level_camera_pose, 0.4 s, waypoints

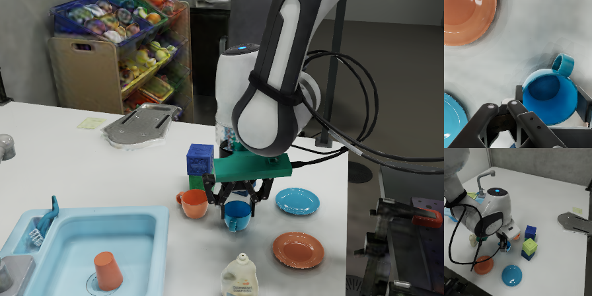R 31 539 667, 0 100 0, -99 0 -14, 58. Camera 569, 0 50 87, 100 0 0
R508635417500600500401500486058

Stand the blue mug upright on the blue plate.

R510627418500600500401500490018
